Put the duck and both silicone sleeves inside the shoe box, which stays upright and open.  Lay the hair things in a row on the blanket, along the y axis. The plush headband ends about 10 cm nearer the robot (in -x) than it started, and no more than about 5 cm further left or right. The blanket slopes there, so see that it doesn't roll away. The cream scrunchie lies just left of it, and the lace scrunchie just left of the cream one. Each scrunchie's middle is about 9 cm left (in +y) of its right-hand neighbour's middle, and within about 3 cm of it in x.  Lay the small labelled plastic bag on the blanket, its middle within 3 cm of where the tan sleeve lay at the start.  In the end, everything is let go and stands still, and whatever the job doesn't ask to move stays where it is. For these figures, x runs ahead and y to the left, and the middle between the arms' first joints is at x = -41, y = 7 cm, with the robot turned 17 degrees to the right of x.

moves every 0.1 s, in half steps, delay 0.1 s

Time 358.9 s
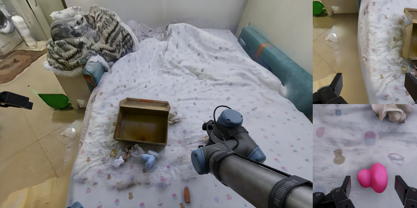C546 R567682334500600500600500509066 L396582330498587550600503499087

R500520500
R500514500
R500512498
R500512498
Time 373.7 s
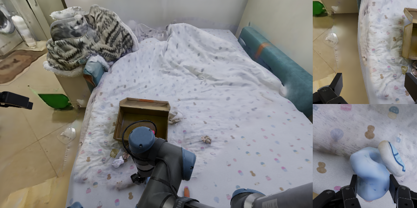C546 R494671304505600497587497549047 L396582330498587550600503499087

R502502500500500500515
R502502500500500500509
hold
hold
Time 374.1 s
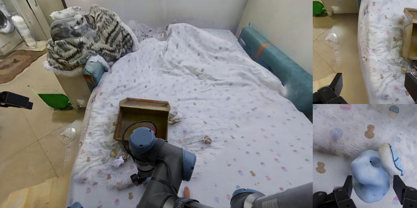C546 R494671304505600497587497549062 L396582330498587550600503499087

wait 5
R498490500
R498480500
R496470503
R496470503
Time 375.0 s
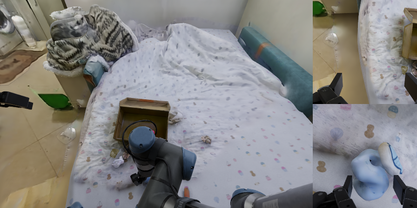C546 R494670304505600497587497549062 L396582330498587550600503499087

R496470503
R498470500
R498470502
R498470502
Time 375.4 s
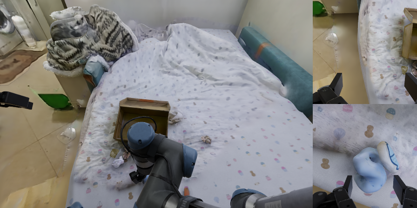C546 R494664304505600497587497549062 L396582330498587550600503499087

R498480502
R498490500
hold
hold
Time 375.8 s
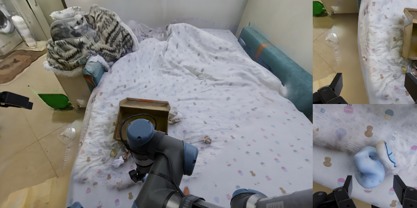C546 R494662304505600497587497549062 L396582330498587550600503499087

R501498504
R507498515500498500500
R516500534500496500500
R527504552498492502500
R538506568498490502500
R551508580499488504500
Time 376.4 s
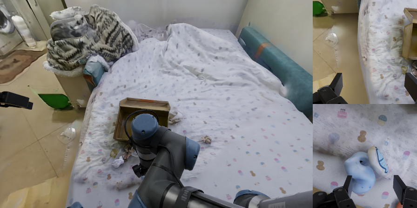C546 R497662311505600496585498552062 L396582330498587550600503499087

R563508591500486502500
R578510598501484504500
R589512602501482504500
R603514602501482504500
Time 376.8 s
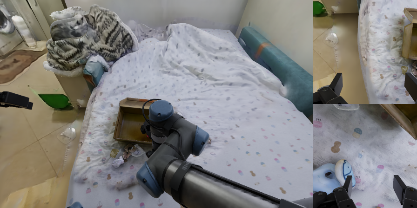C546 R509664327503600497580500560062 L396582330498587550600503499087

R615516598501482504500
R624516594502484502500
R631518587502484502500
R635518578502482502500
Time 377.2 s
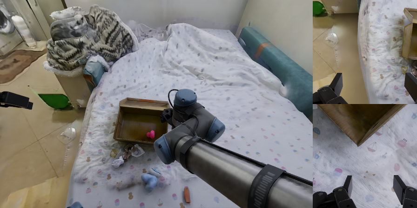C546 R530666344501600498573501568062 L396582330498587550600503499087

R635518566502482502500
R631516554502484502500
R621516544502488502500
R609514534502488502500
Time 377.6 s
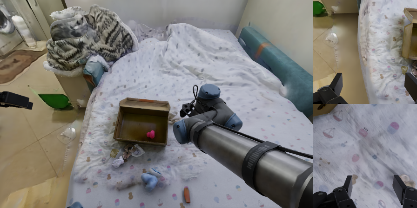C546 R554670355501600499566500575062 L396582330498587550600503499087

R590514525500490500500
R568510517500492500500
R542506509
R521502502
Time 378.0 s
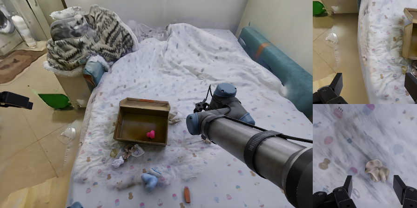C546 R569672360500600499561500579062 L396582330498587550600503499087

R504500501
hold
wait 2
R503510504500494500500
R505522505500490500500
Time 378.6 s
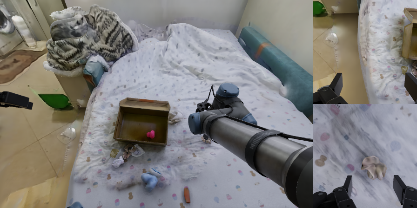C546 R571672360500600500561500579062 L396582330498587550600503499087

R505530505500486500508
R504532501500488500508
R504532499500492500507
R504534499
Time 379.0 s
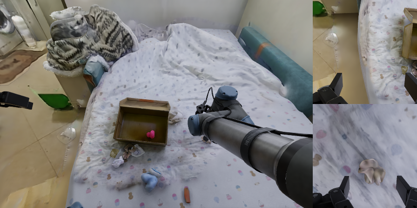C546 R571677361500600500555500584070 L396582330498587550600503499087

R502534500
R502532498
R502522498
R502520498
